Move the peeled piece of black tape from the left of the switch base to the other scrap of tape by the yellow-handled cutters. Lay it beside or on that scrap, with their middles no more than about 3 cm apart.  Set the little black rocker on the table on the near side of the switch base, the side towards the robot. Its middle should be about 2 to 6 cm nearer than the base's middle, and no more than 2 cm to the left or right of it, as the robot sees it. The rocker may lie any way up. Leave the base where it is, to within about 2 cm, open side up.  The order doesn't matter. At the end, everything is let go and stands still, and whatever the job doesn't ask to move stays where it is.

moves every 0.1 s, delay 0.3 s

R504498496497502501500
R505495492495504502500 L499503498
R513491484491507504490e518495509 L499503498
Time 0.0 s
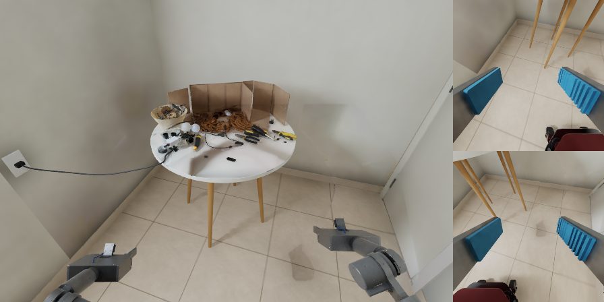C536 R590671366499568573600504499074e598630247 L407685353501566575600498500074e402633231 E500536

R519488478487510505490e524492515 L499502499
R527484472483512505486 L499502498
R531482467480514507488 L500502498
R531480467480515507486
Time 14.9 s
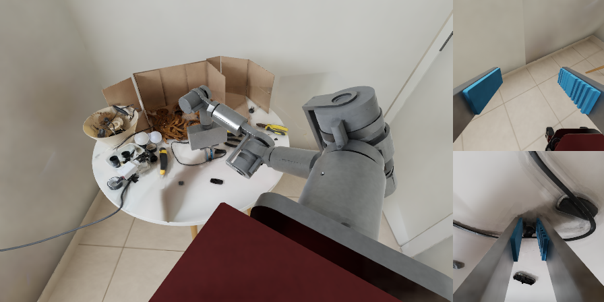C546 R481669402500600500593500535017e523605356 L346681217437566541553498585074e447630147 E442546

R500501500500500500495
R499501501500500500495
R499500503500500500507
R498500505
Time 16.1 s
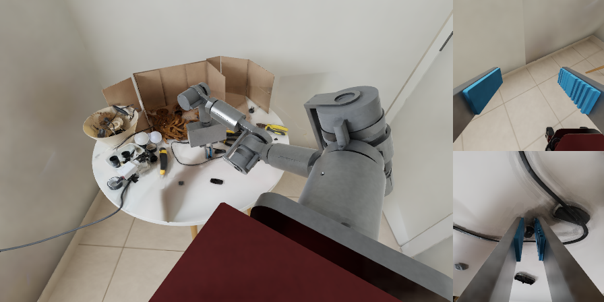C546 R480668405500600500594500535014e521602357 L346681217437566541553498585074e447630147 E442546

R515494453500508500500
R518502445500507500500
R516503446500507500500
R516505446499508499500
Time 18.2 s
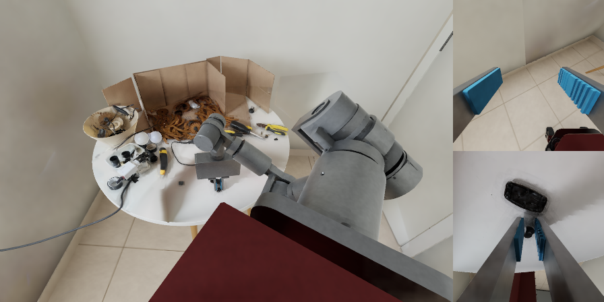C546 R492669364499600501599501514014e539623335 L346681217437566541553498585074e447630147 E442546

hold
hold
hold
hold
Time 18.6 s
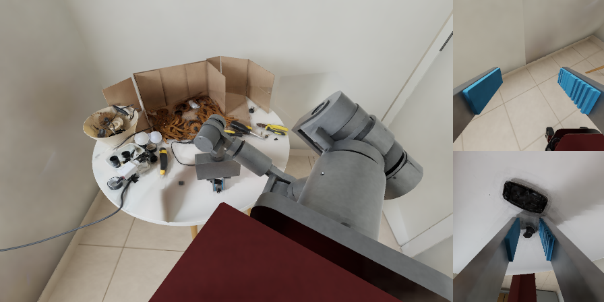C546 R492669364499600501599501514025e539623335 L346681217437566541553498585074e447630147 E442546

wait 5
R500493500
R500486500
R486480502
R473477504
R457485507500501500500
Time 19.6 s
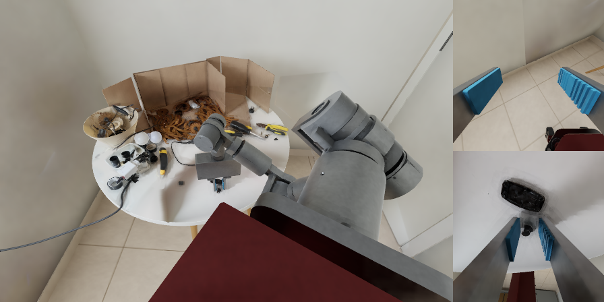C546 R492668364500600501599500514024e537623335 L346681217437566541553498585074e447630147 E442546

R445495510500502500500
R442497509500502501506
R444497510500502501506
R458505507
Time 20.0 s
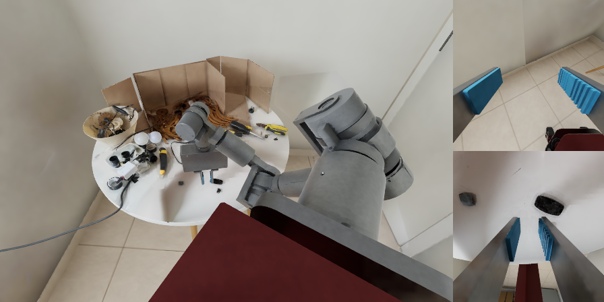C546 R479661367501600500599499513024e525618339 L346681217437566541553498585074e447630147 E442546

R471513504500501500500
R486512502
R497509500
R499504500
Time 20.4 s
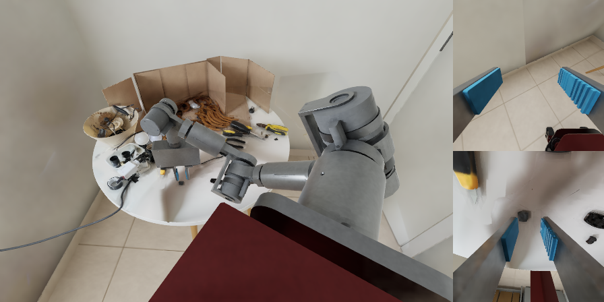C546 R458662370499600500599501511030e510609341 L346681217437566541553498585074e447630147 E442546

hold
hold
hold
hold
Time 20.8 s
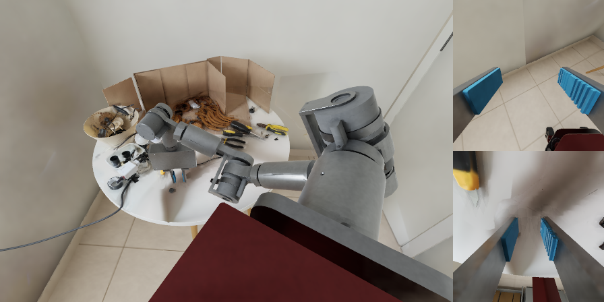C546 R455665370499600500599501511030e508608341 L346681217437566541553498585074e447630147 E442546

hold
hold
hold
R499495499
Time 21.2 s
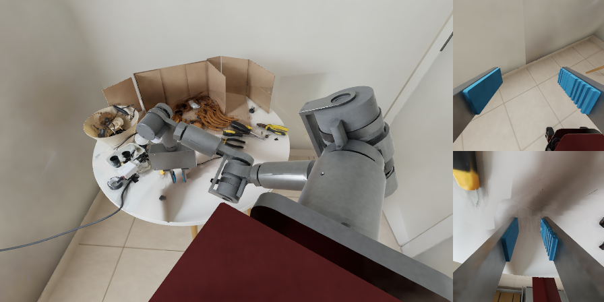C546 R455665370500600500599501511030e508608341 L346681217437566541553498585074e447630147 E442546

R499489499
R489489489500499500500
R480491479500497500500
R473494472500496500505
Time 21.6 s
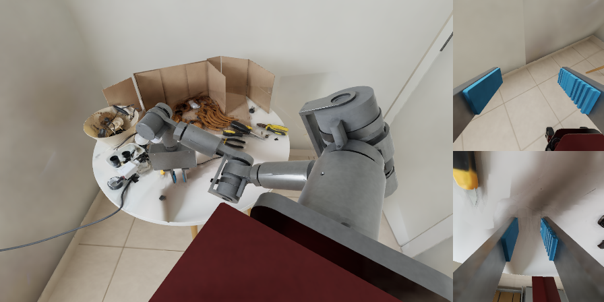C546 R456664370500600500599500511030e507608340 L346681217437566541553498585074e447630147 E442546

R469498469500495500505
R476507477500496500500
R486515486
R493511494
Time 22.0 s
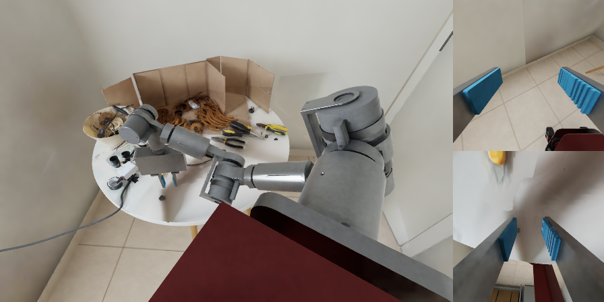C546 R446661361500600500599500515034e501605337 L346681217437566541553498585074e447630147 E442546

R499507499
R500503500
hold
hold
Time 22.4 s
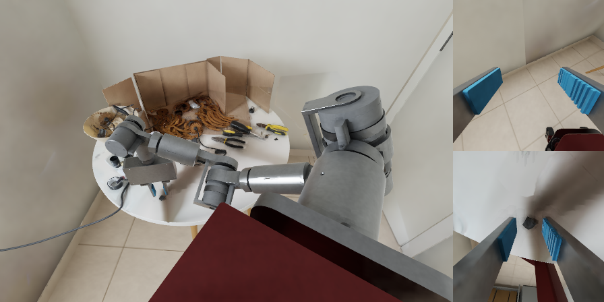C546 R441664356500600500598500518034e498604333 L346681217437566541553498585074e447630147 E442546

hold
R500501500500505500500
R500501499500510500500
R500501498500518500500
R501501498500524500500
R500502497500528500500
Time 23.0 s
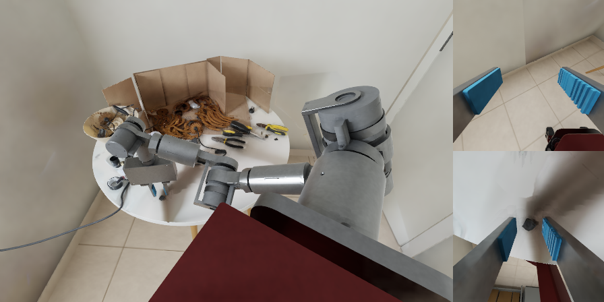C546 R441665356500600500599500512034e498604333 L346681217437566541553498585074e447630147 E442546

R500503497500531500500
R500503498500524500500
R500503498500516500500
R500507499500508500500
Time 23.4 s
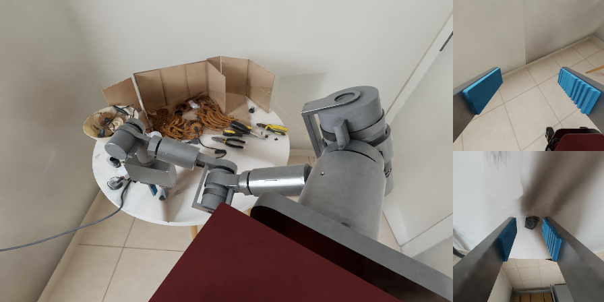C546 R441666355500600501596500473034e497605331 L346681217437566541553498585074e447630147 E442546

R500510500e505503505
R500507500e505502506
R501505501
R500503500
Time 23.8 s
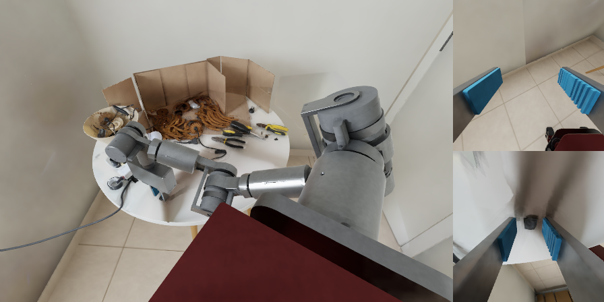C546 R441668354500600500589500454034e497606329 L346681217437566541553498585074e447630147 E442546

hold
hold
hold
R500500500500500500495
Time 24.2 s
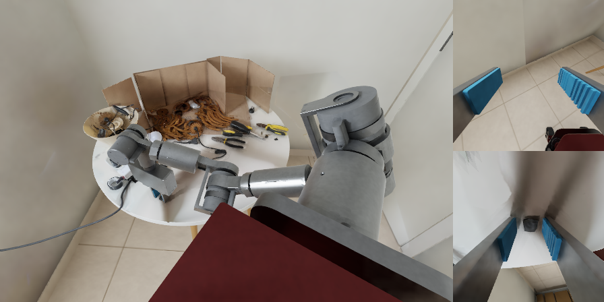C546 R441670354500600500589500454034e498606330 L346681217437566541553498585074e447630147 E442546

R500500500500500500495
R500500500500500500493
R500500500500500500493
R500500500500500500493
R500500500500500500493
